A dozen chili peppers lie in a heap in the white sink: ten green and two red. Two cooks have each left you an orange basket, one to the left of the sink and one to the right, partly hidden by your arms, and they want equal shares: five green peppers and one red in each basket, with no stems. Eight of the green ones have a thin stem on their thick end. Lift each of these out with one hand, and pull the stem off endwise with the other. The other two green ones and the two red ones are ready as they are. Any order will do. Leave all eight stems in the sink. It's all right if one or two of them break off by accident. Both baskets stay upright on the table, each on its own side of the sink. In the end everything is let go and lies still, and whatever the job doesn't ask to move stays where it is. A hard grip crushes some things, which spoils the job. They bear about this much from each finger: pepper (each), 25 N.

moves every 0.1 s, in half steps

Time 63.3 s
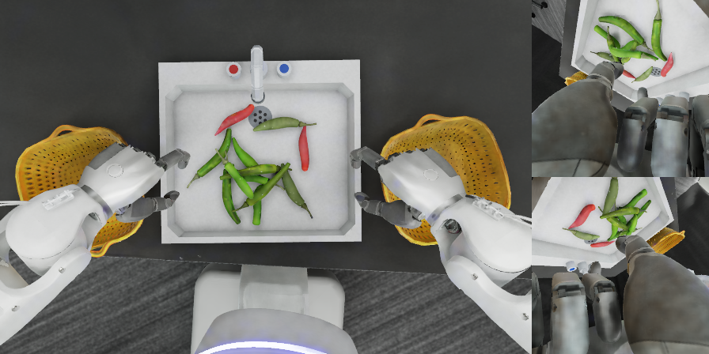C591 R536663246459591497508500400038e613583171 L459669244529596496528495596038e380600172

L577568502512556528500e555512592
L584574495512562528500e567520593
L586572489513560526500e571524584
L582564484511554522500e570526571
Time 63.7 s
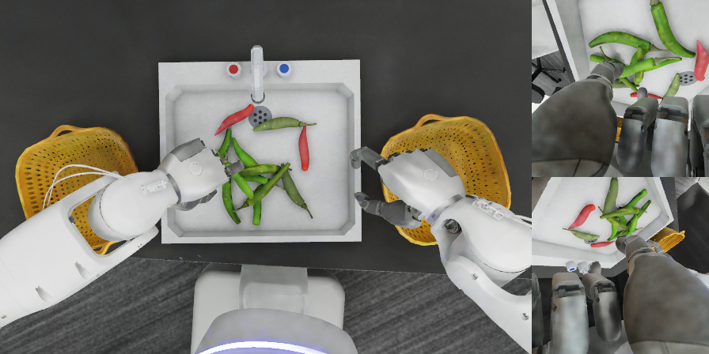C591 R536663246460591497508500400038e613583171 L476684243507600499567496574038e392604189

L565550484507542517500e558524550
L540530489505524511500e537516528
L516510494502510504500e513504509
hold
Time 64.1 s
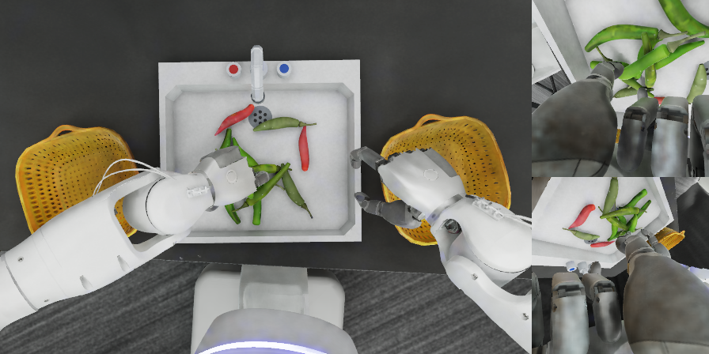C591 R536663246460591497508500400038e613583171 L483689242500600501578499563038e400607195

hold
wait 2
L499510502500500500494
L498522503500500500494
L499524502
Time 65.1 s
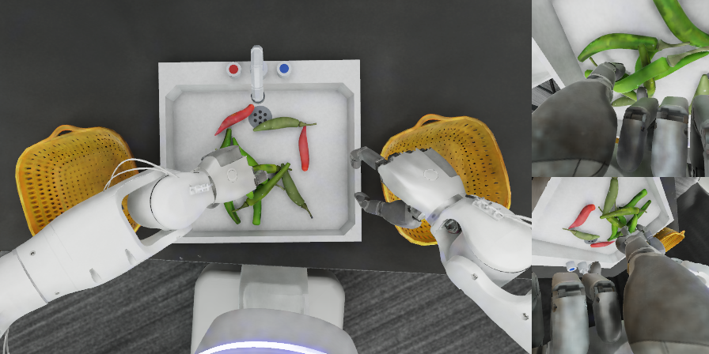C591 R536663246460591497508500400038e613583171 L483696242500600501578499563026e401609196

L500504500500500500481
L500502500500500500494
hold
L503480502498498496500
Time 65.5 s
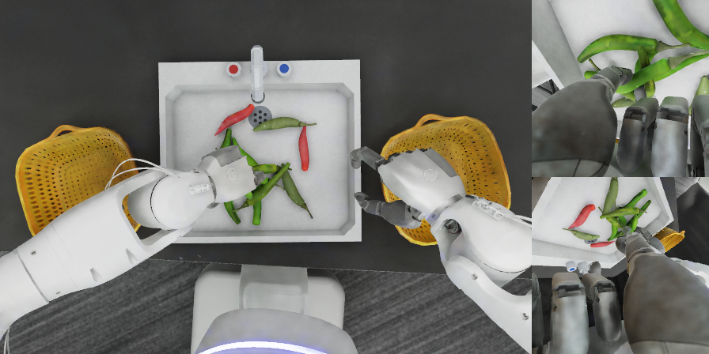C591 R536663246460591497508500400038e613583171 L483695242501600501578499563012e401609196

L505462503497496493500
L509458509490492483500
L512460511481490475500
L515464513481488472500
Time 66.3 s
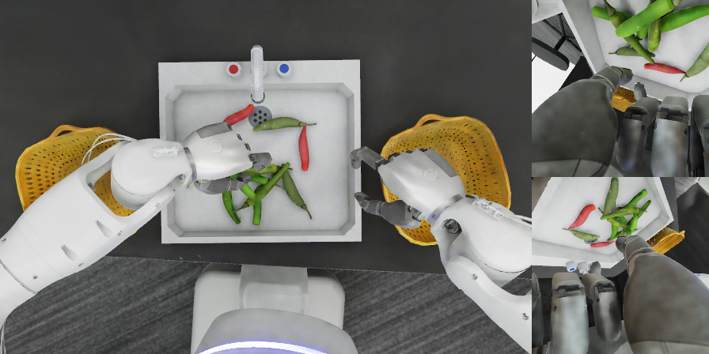C591 R536663246460591497508500400038e613583171 L490680247537591480565490576012e399612194

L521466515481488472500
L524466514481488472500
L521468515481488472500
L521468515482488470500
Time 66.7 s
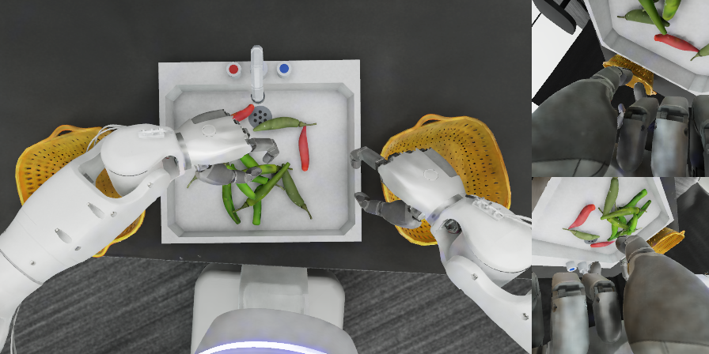C591 R536663246460591497508500400038e613583171 L495673250558577472555489583012e400615194

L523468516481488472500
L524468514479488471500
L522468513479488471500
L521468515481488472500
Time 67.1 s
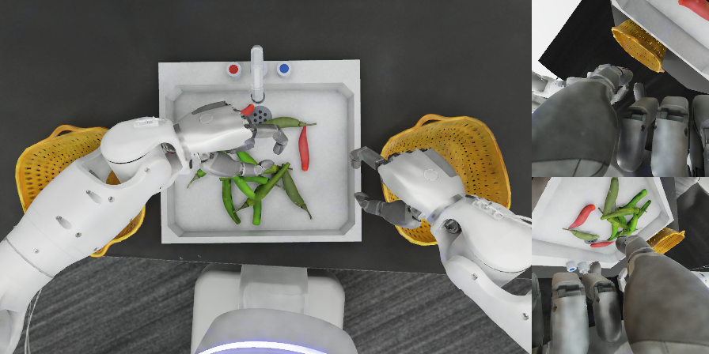C591 R536663246460591497508500400038e613583171 L500665254576557468544491589012e402619194

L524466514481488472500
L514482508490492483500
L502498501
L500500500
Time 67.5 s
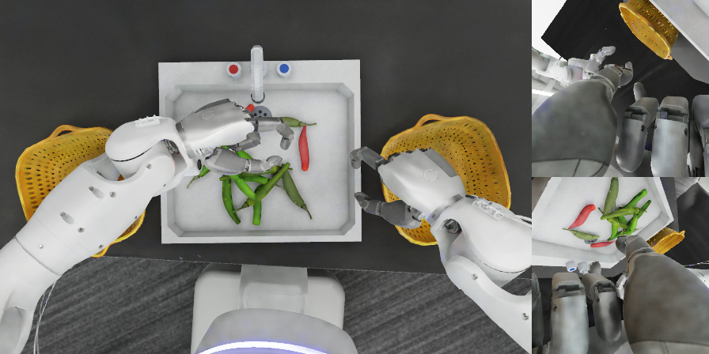C591 R536663246460591497508500400038e613583171 L503662255582547468539493592012e403622194

hold
hold
L493508495506504509526
L487518491512508518526
L484520491512508521513
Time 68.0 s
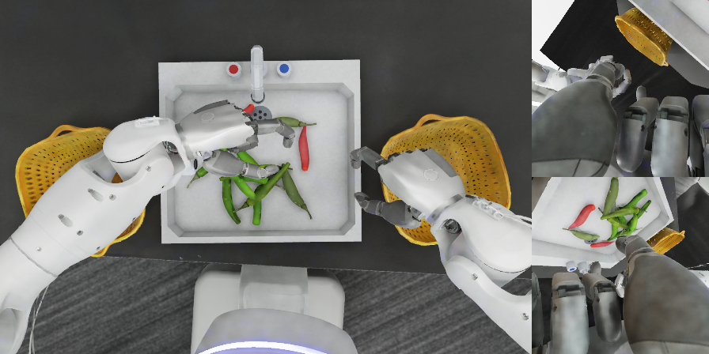C591 R536663246460591497508500400038e613583171 L501665254577556468543491590035e403620194

L484520491513508519500
L484520491513508519500
L484520491513508519500
L484520491512508521500
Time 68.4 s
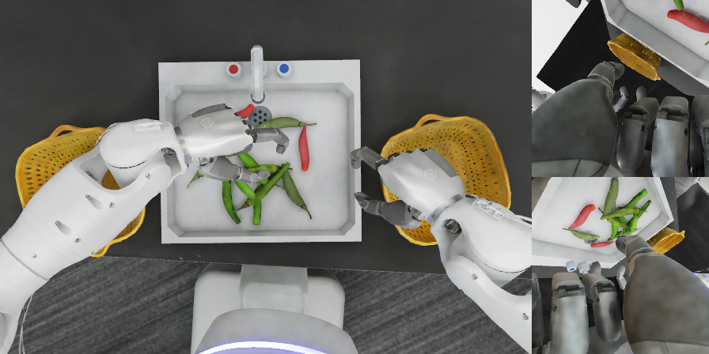C591 R536663246460591497508500400038e613583171 L497669252566569470551489586035e401617194

L484522491512508521500
L484520491513508519500
L485520490513508519500
L485522490512508521500
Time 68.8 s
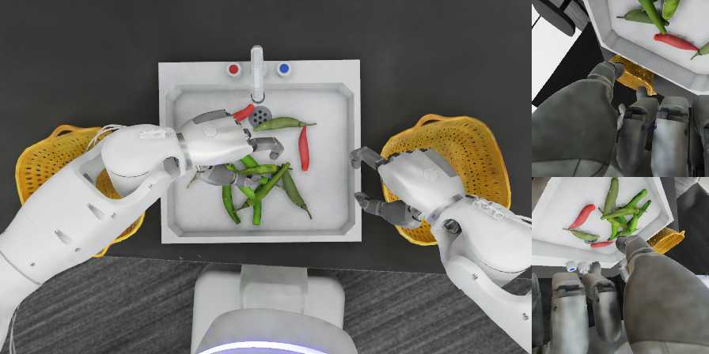C591 R536663246460591497508500400038e613583171 L494674250552581474558489581035e400614194

L484520491512508521500
L484520491513508519500
L482522490513508519500e493496495
L482520490513508519500
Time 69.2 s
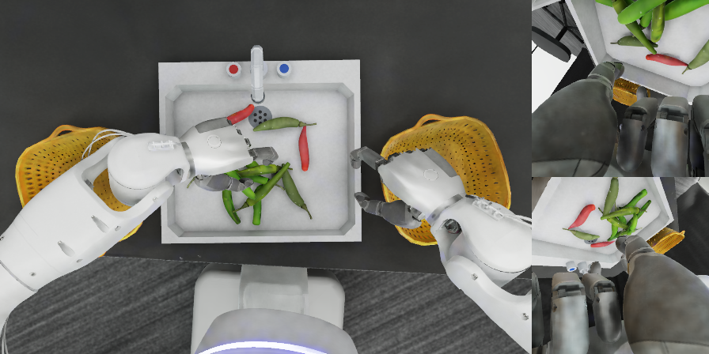C591 R536663246460591497508500400038e613583171 L491678248538590480564490576035e399612194

L484520491513508519500
L487518494512508518500
L489516492509506516500
L490514493508504513500
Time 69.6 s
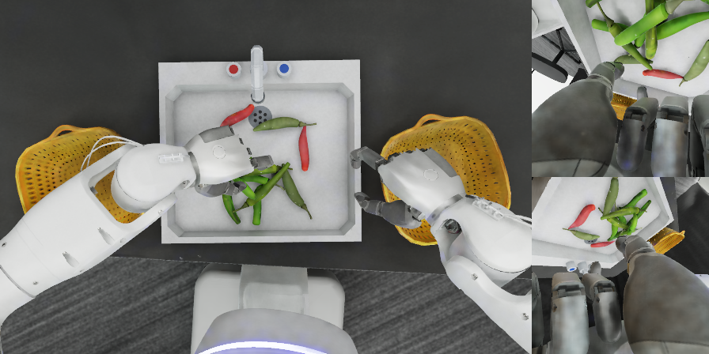C591 R536663246460591497508500400038e613583171 L488682246526596486569492571035e399610194

L491512496508504513500
L491512496508504513500
L492510494508504510500
L492510494506504509500
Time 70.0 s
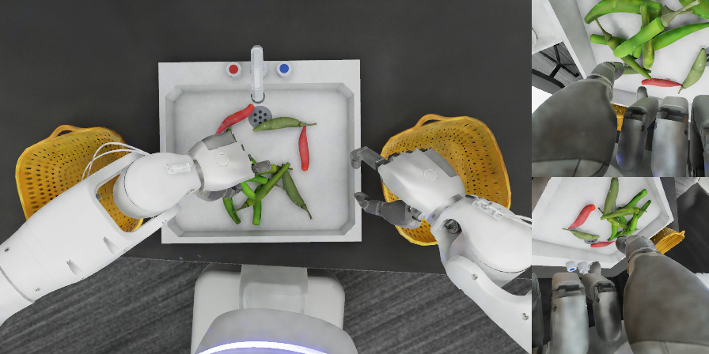C591 R536663246460591497508500400038e613583171 L486684245517598491572494569035e399609194

L492510497506504509500
L495508497504504508500
L495506497504502505500
L495506497504502505500
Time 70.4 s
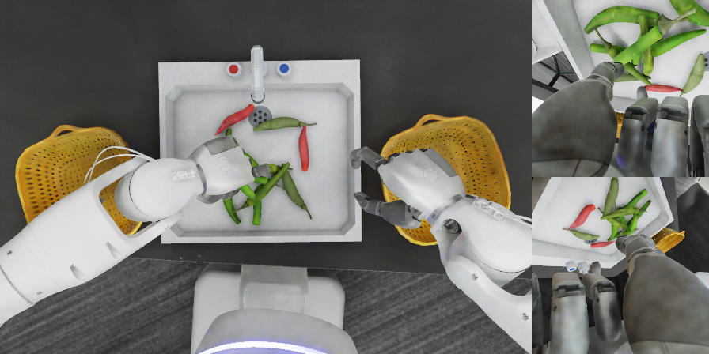C591 R536663246460591497508500400038e613583171 L485685244512599494574495567035e399608194

L494506498504502505500
L496506499503502507500
L497506498503502507500
L497506498504502505500
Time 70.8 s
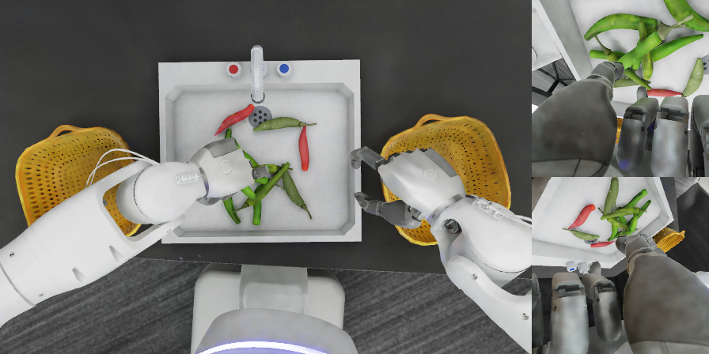C591 R536663246460591497508500400038e613583171 L484687244508600496576497565035e399608194

L495506497504502505500
L495506497505502506500
L494506498505502506500
L494506498503502507500
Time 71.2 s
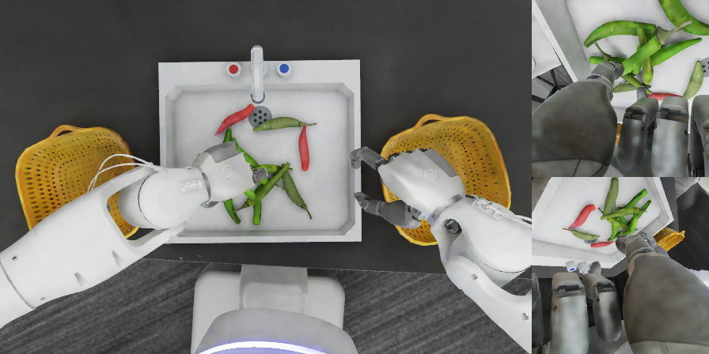C591 R536663246460591497508500400038e613583171 L483688243504600499577498564035e399607195

L494506498503502507500
L497504498504502505500
hold
hold
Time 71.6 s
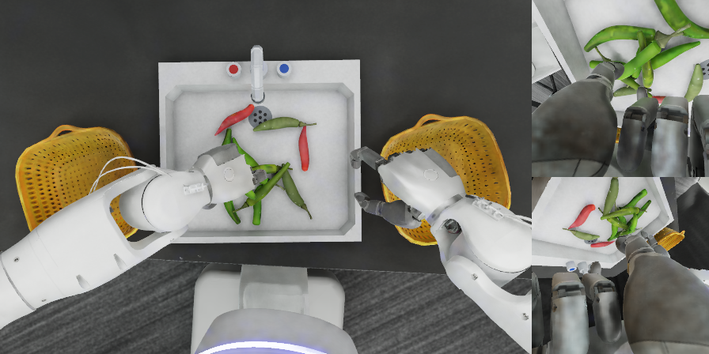C591 R536663246460591497508500400038e613583171 L482688243501600501578499563035e399607195

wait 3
L498510499500502500495
L500518497500504500495
L501520496500506500500
L501518496
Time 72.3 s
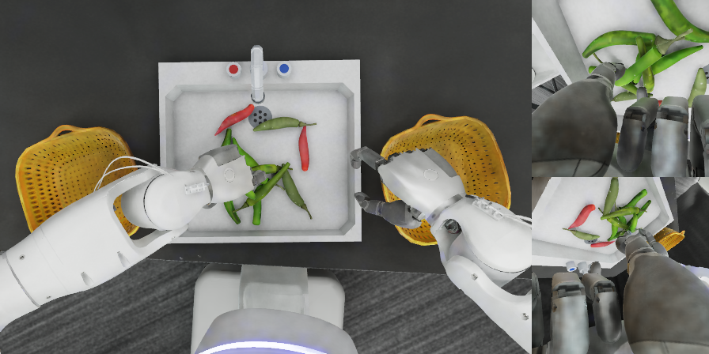C591 R536663246460591497508500400038e613583171 L482692242500600501579499561033e400608195

L501518496500504500500
L502520497500506500500
L502516497
L501512498
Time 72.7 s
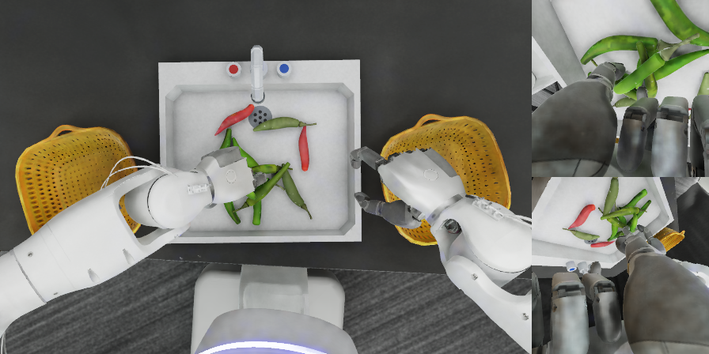C591 R536663246460591497508500400038e613583171 L482695242500600501581499559033e401610196

L501508498500500500478
L501506498500500500478
L500502500500500500495
hold
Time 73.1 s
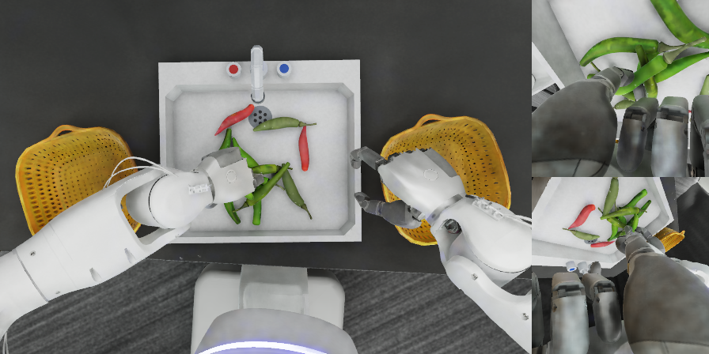C591 R536663246460591497508500400038e613583171 L482696242500600501581499559008e401610196

L503482502500498497500
L505464503498498496500
L509458509491494484500
L515460510484490474500
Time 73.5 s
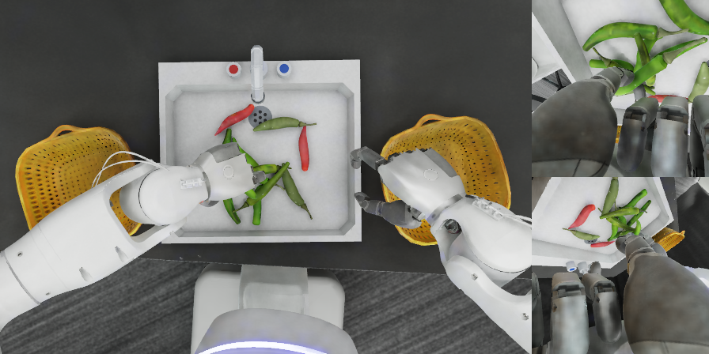C591 R536663246460591497508500400038e613583171 L484689243509600497578495562008e399609195

L518464513483488471500
L521466515483488471500
L522468518483490471500
L525468517485490472500
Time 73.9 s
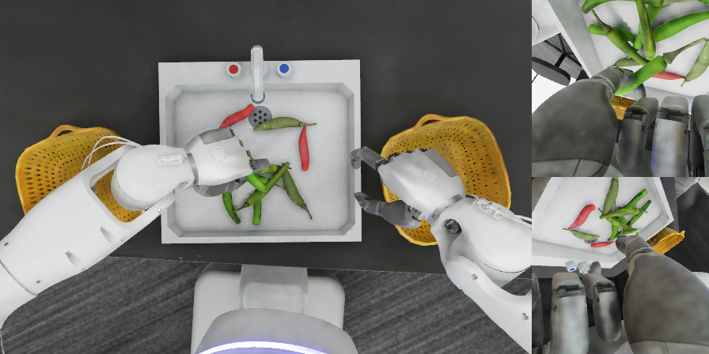C591 R536663246460591497508500400038e613583171 L489682246530594486571488570008e399611194

L526468516485488472500
L523468516483488471500
L523468516483490471500
L525468517483490471500
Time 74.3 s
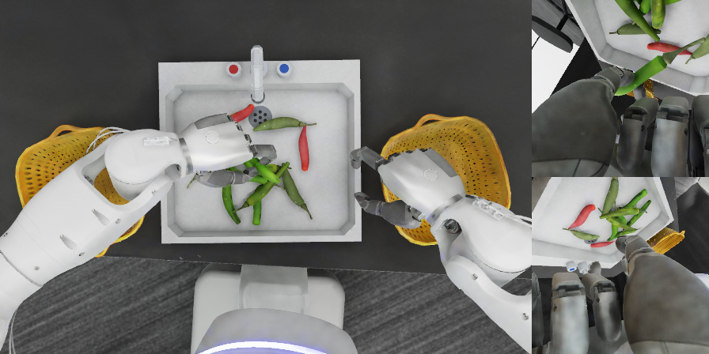C591 R536663246460591497508500400038e613583171 L494675250551583478561483577008e400615194

L525468517483488471500
L526470516483488471500
L526470516483490471500
L525468517485490472500
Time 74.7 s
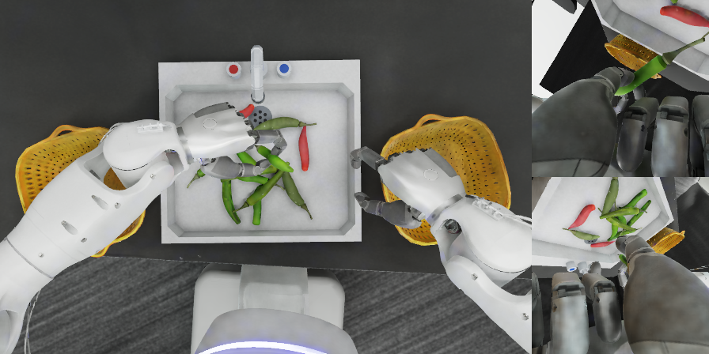C591 R536663246460591497508500400038e613583171 L499669253569567474550481585008e402619194

L526468518485488472500
L525468517483488471500
L514482508490494483500
L504496501
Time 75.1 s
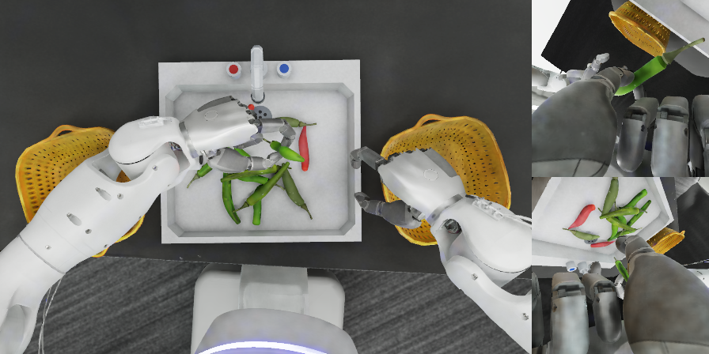C591 R536663246460591497508500400038e613583172 L503664256580554473542482589008e404622194

hold
hold
R495502504500500503500e497502505
R478506511499498512500e491510520
R453512521499498526500e481522538
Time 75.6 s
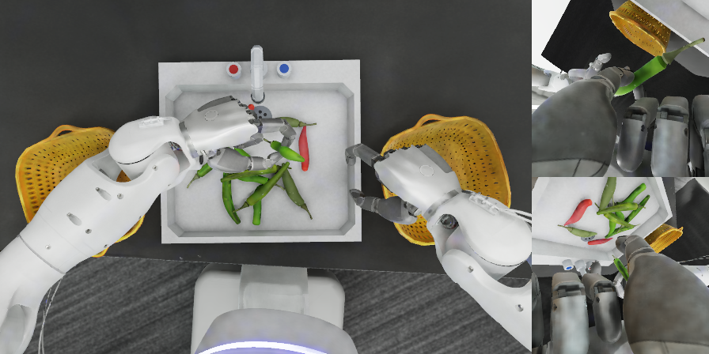C591 R533664248453588497508501400038e611585175 L503664256580554473542482589008e404622194

R432520528499500536500e472536551
R415524534502500543500e462552559
R408524538504504549500e453568560
R409528536505508552500e449582552
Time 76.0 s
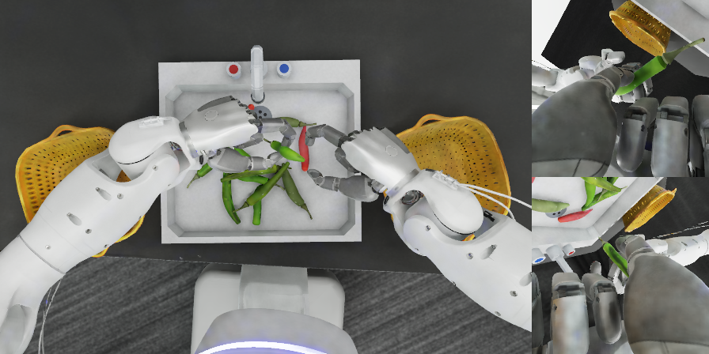C591 R515668256426567501505506400038e603597186 L503664256580554473542482589008e404622194

R415532534508512552500e444594542
R426534526510516546500e443598529
R443536519509520540500e446592514
R458536512507520532500e453580504
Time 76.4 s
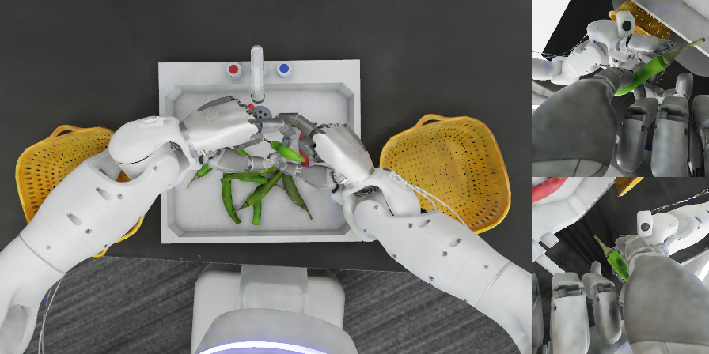C591 R501675262409539516488512401038e592616191 L503664256580554473542482589008e404622194

R474530506505518521500e463562496
R486518502504512512500e479536495
R496508499501504506500e491514499
hold
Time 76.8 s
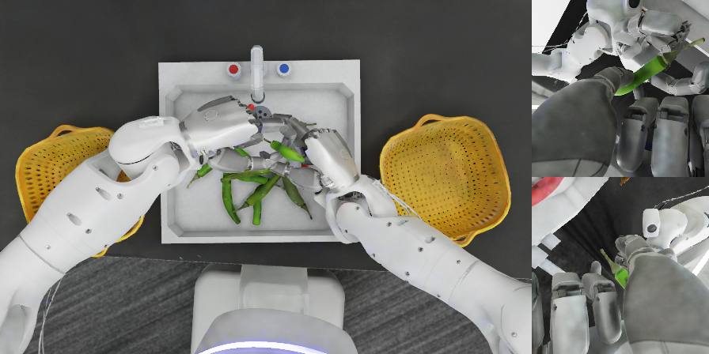C591 R498678263408531523480513403038e587623191 L503664256580554473542482589008e404622194

hold
hold
hold
R497500500500500500476
R493500503500500500476
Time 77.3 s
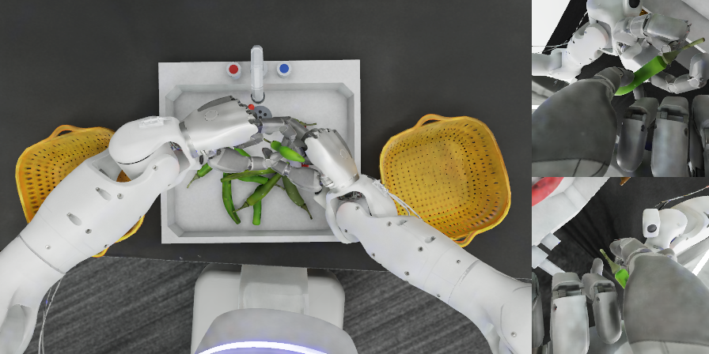C591 R497678263408531523480513403018e587623191 L503664256580554473542482589008e404622194

R496500502500500500486
R499500502500500500494e503510492
Re503510492
R501502498500500500505
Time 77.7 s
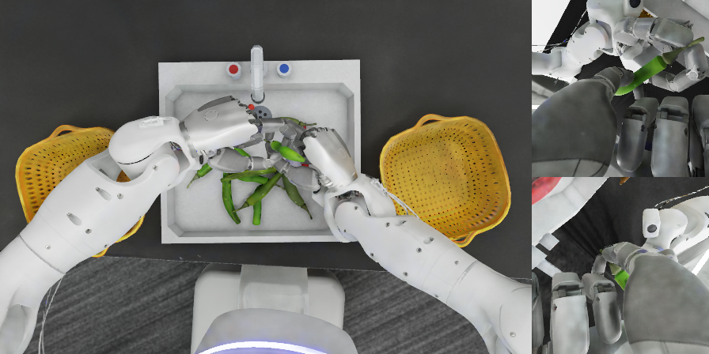C591 R497678263408531523481513403002e587625190 L503664256580553473542482589008e404622194

hold
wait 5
R499502502
R498504503
R496506502
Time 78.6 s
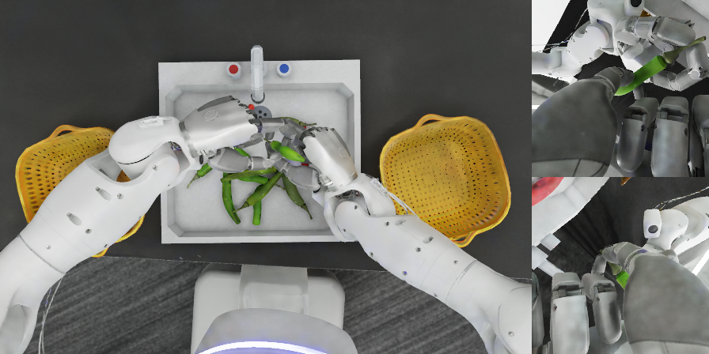C591 R497678263408531523481514403002e587625190 L503664256580554473542482589008e404622194

R496506502e499520487
R496506502e501522484 L501498498
R499508502 L504496498
R496506502 L503494500
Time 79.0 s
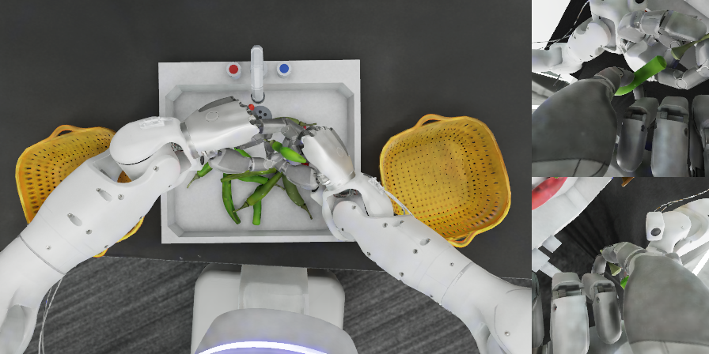C591 R496680264408531523480513403002e586628188 L504663256580553473542482589008e404622194

R496506502 L503494500
R496506502 L503494500e499510494
R494506501e496518488 L502494497e497510493
R497504500e499518487
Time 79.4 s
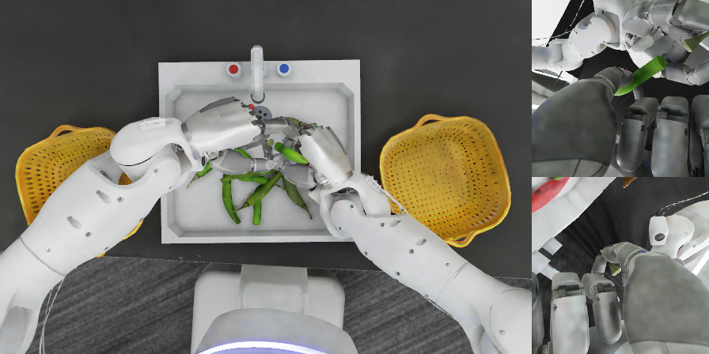C591 R495681264408531523481514403002e585630188 L504662255580553473542482589008e404623194

hold
hold
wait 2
L484494501498498506500e486496492
L442482499494490515500e453486470
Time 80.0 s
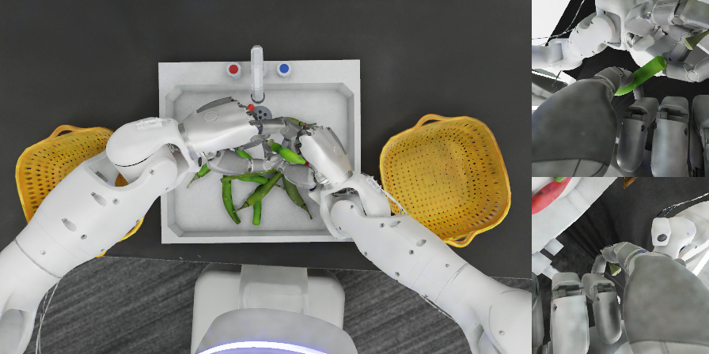C591 R496681264408531523481513403002e585631187 L501661255579556474541485590009e401622191

L394468492493482527500e420476439
L367462485494480537500e410468423
L373464480498482538500e425466423
L412476483502488528500e453476445
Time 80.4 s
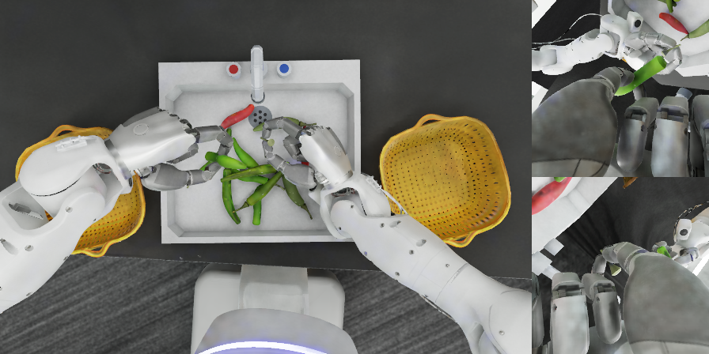C591 R496681264408531523481513403002e585631187 L477653251565573481532496595009e386617178

L466492493501494513500e482490477
L494500498
hold
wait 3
L466530503499492512500e492498487
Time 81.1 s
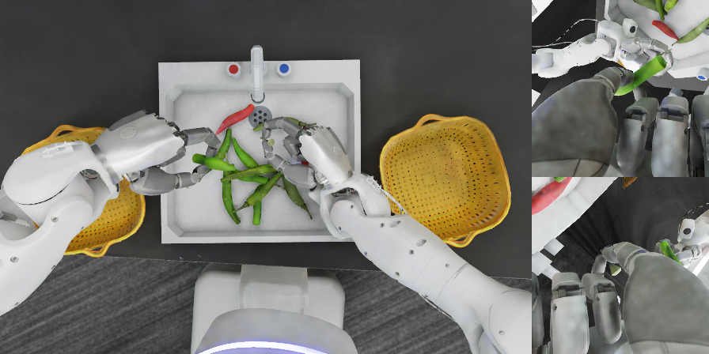C591 R496681264408531523481513403002e585631187 L473654251562577483529498596009e383615174

L372602506495476543500e472488456
L260664491489458575500e455476422
L198664460487452588500e453466404
L317586465493472551500e474478440
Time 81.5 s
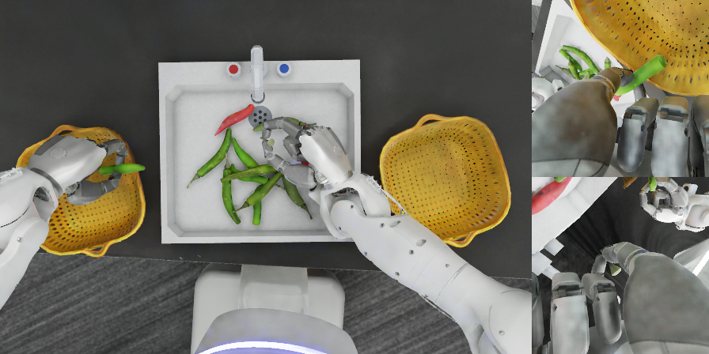C591 R496681264408531523481513403002e585631187 L426683247521597489500512599009e376611160

L346554456493478544500e483480451
L347550454493480544500e486480454
L419522473495490521500e493490475
L486504495
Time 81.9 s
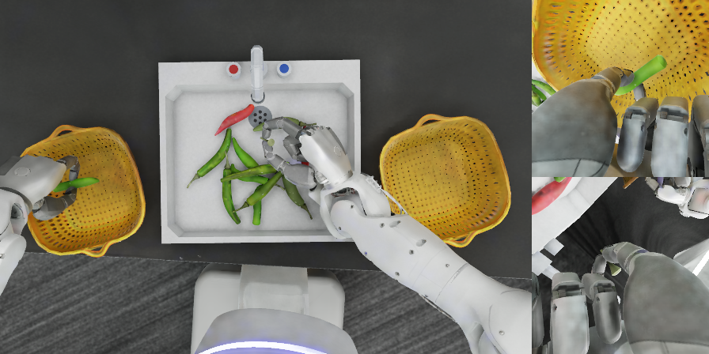C591 R496681264408531523481513403002e585631187 L404690240501599486487514598009e373608153

hold
hold
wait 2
R500500500500498493500e505492503
R507502497500494478500e517476507
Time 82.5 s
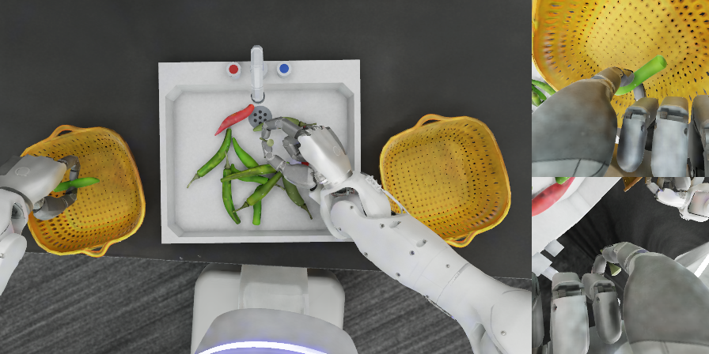C591 R496681264409536521483514403002e587629187 L405690240501599486487514598009e373608154

R521506498504492463500e528456509
R538508502507494451500e535446510
R550504506508496450500e535444505
R552500509510500458500e530450502
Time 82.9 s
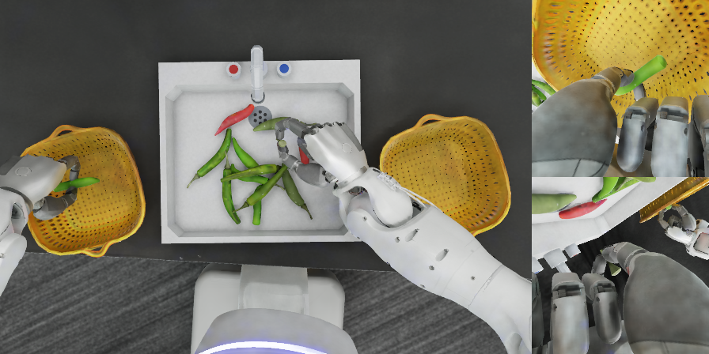C591 R504683264426564520493523403002e593619189 L405690240501599486487514598009e373608154

R538498509508502474500e517468500
R515498503504500491500e507488500
hold
hold
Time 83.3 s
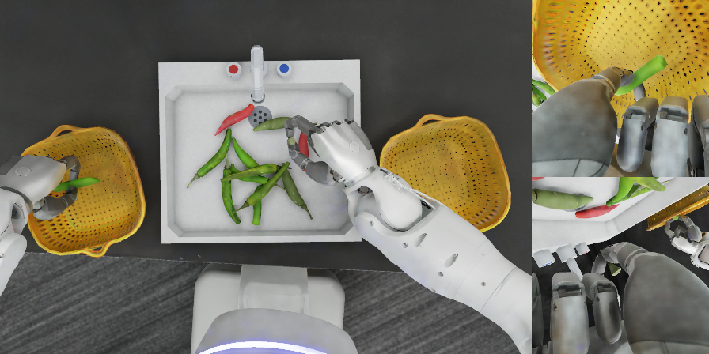C591 R507682265431569522495526404002e595616189 L405690240501599486487514598009e373608154

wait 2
R500504497498498496500e500498500
R498516489498494486500e500496503
R501530481495490472500e500494503
R507542476494486459500e499492504
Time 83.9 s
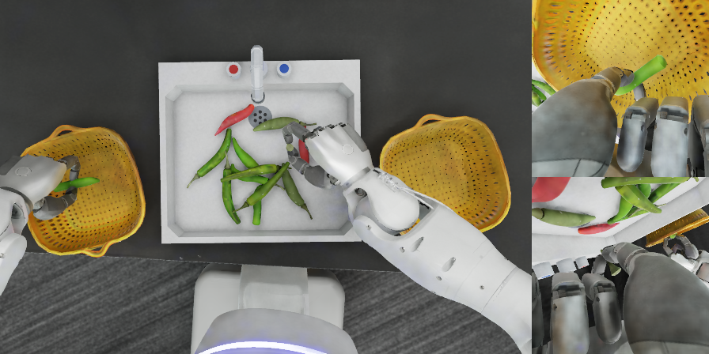C591 R507687262441579516505523403002e595615190 L405690240501599486487514598009e373608154

R522548476498484450500e499490504
R539550483501486442500e499488504
R555542495507490437500e498486506
R568526508514492434500e498486506
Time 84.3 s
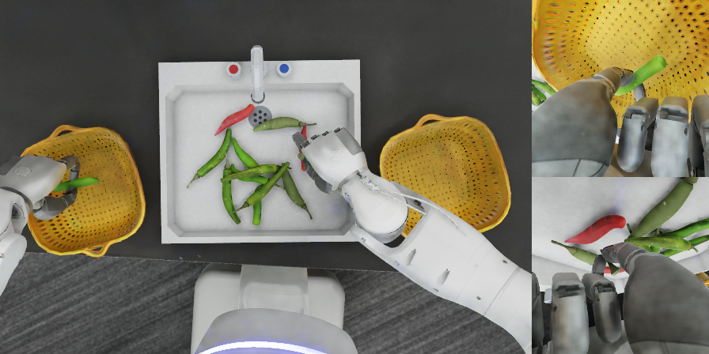C591 R517697259481597515525520405002e595612191 L405690240501599486487514598009e373608154

R571510520519494435500e499488504
R570496529522496440500e499490504
R561484531524498451500e499490504
R547478528520500465500e500492503
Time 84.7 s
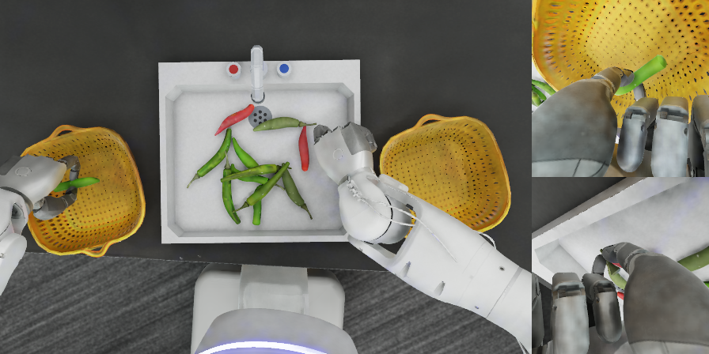C591 R531695265521593531536522409002e595610192 L405690240501599486487514598009e373608154

R527484517512502479500e499496502
R508494506505500493500e499498502
hold
hold
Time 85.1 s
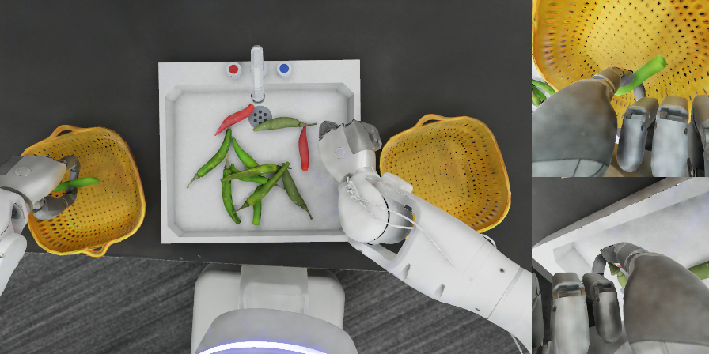C591 R534694266526590534537523410002e595610192 L405690240501599486487514598009e374608154

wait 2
R500506500 L500512500
R500514500 L500524500
R500510500 L501516498
R500510500 L501516498
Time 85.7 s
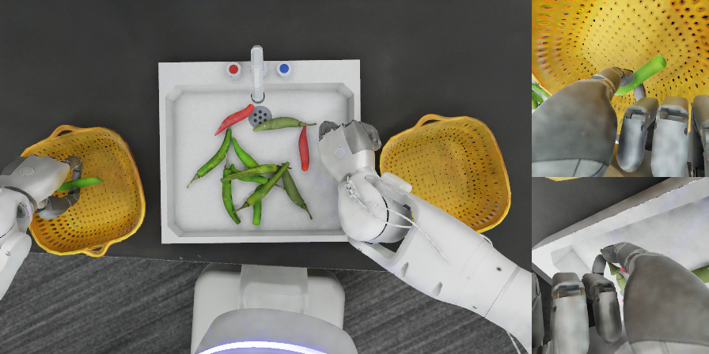C591 R534696266526590534537524410002e594611192 L404693240501599486487514598009e374609155

R498514499e500524493 L500524500
R498510499e502524490 L502516501
R501510498 L502516501
R500514500 L500522500
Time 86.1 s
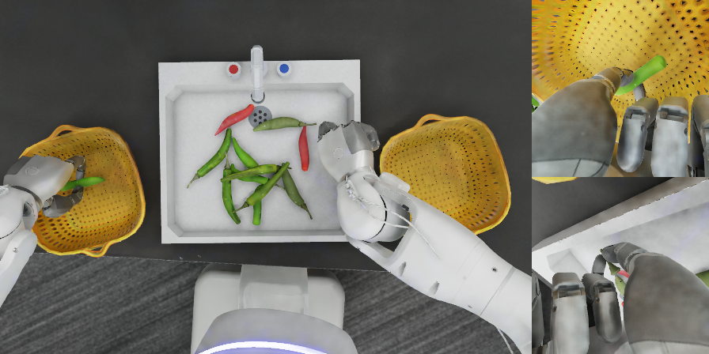C591 R534698266526590534537524410002e594614191 L404697240501599486487514598009e374610156

R498510499 L501516498
R500510500 L502516501
R500514500e499522492 L502524501
R498510499e500522490 L501516498
